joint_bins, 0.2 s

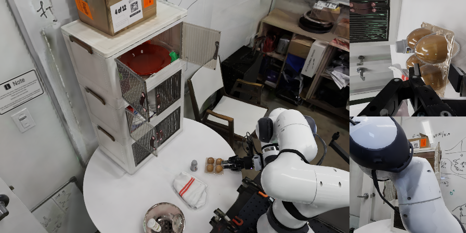R joints -54 95 -10 -74 87 97 101, 400 -284 52, 75 60 -27, -22 -17 -96, 42. Camera 5 539 1357, 48 -50 -72, -72 -69 0

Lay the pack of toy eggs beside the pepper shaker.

129 109 124 107 126 124 126 123
